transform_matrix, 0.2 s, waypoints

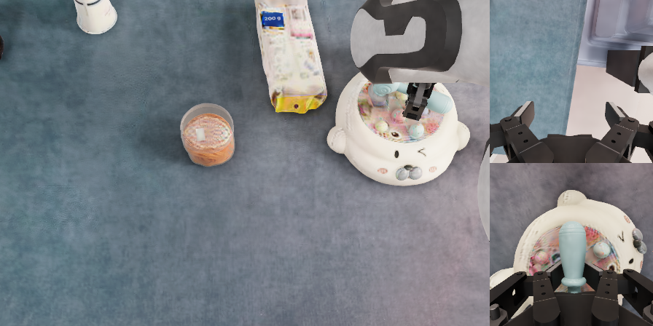R 584 -337 82, -2 -4 -100, -89 46 0, 21. L 325 256 315, -3 1 -100, -100 -1 3, 85. Camera 129 -6 879, 43 -6 -90, -15 -99 0
right matrix: -0.455 -0.890 -0.017 0.584 -0.889 0.456 -0.038 -0.337 0.042 -0.002 -0.999 0.082; gripper: 0.021
left matrix: 0.013 -0.999 -0.032 0.325 -1.000 -0.014 0.010 0.256 -0.011 0.032 -0.999 0.315; gripper: 0.085

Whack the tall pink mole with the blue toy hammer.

right matrix: -0.445 -0.895 -0.026 0.583 -0.894 0.445 -0.054 -0.336 0.060 -0.001 -0.998 0.076; gripper: 0.000
